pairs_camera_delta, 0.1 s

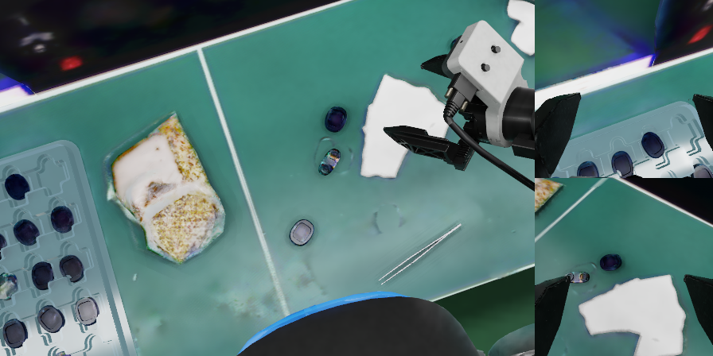R 149 -81 591, -71 -23 67, 52 -81 28, 82. L -315 -33 573, 5 -64 77, 100 4 -3, 82. Camera 661, 0 -21 -98

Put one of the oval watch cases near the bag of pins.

R: position x=-34 y=+2 z=+18 rotation rx=-1.4 ry=+4.0 rz=-6.0
